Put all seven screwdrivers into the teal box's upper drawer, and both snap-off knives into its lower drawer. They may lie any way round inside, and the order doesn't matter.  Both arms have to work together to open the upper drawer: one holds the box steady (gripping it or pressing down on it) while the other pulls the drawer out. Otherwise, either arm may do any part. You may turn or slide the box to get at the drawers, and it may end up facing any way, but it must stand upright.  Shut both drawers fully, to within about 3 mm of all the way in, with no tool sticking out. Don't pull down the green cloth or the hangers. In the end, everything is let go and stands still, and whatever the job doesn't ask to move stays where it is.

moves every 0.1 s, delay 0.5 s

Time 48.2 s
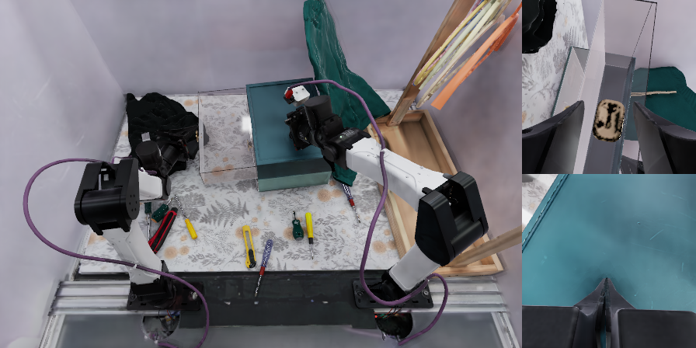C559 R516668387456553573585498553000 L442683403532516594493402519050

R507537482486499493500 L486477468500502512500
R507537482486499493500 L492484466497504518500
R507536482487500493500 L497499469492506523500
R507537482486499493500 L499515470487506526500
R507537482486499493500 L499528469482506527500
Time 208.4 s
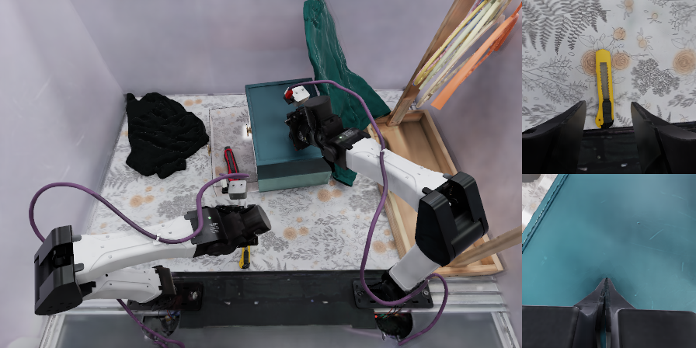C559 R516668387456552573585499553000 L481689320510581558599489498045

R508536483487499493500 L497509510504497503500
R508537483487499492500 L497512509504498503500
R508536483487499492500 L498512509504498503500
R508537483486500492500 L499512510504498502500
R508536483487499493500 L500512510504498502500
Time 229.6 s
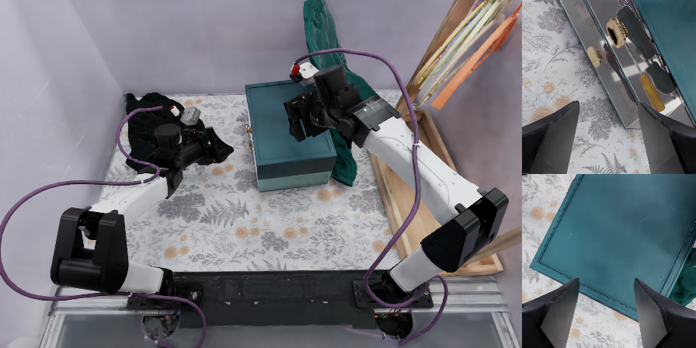C559 R520647378458563565584500554060 L467675383556536574579449465059

R501506500
R500504500
R500504500
R500503500
R500503500
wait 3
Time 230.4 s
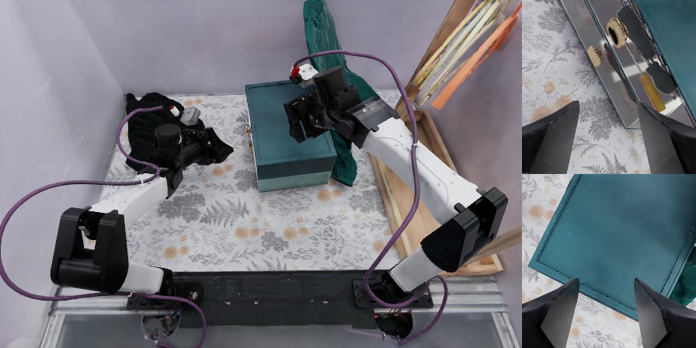C559 R520648378458564565584500554060 L466675383556536574579449465059

hold
hold
hold
hold
hold
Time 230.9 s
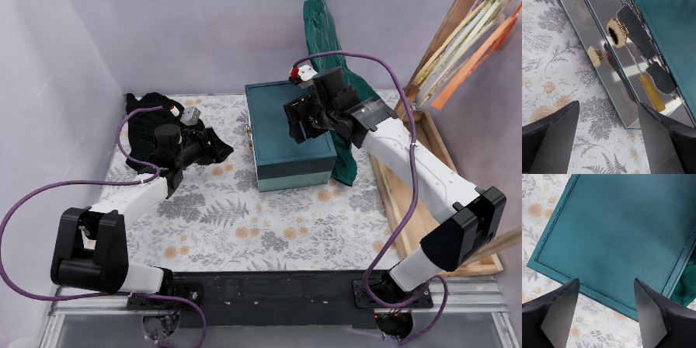C559 R520649378459564564584500554060 L466675383556536574579449465059

hold
hold
hold
hold
hold
hold
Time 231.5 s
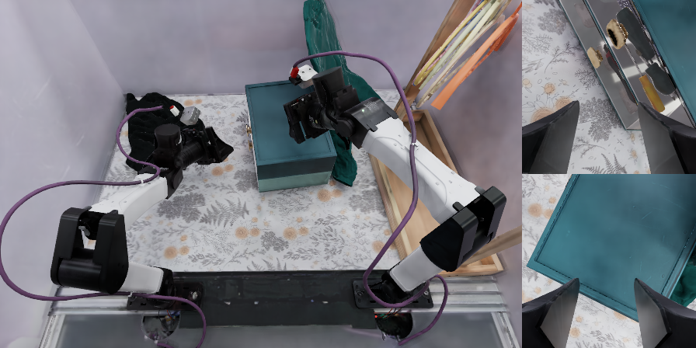C559 R520649378459564564584500554060 L467675383556535575579449465059

done
